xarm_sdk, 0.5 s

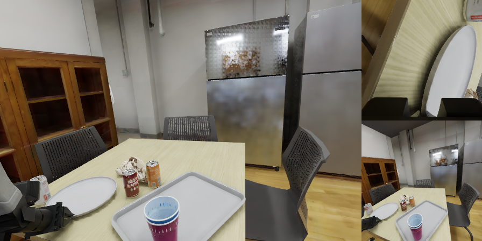R 385 176 15, 68 31 -67, 61 28 75, 8. Camera -31 -349 452, 94 24 -23, 23 -97 -8
arm.set_servo_cartesian([385.1, 176.1, 15.4, 131.8, 0.2, 114.4])
arm.set_gripper_position(90)

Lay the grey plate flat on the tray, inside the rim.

arm.set_servo_cartesian([376.5, 170.3, 55.8, 121.6, 0.1, 114.6])
arm.set_gripper_position(0)
